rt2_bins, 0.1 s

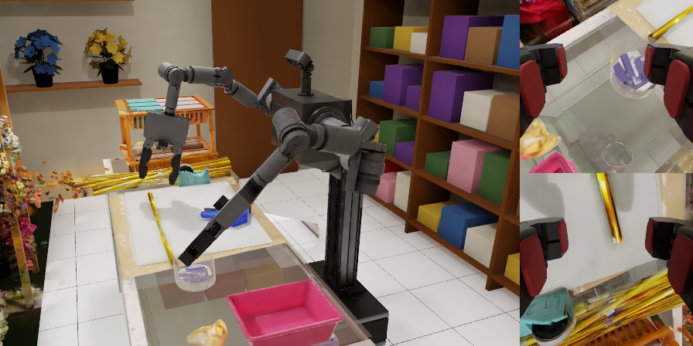R 672 -204 113, 23 -9 -97, 93 -28 24, 106. L 675 557 167, 50 -41 -76, -64 -77 0, 106. Base. Head 0 50. Camera 913 1746 832, -32 -88 -34, -94 34 0

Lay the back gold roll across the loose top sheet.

0 115 126 140 130 130 118 0 128 128 128 128 128 128 0 128 128 128 128 128
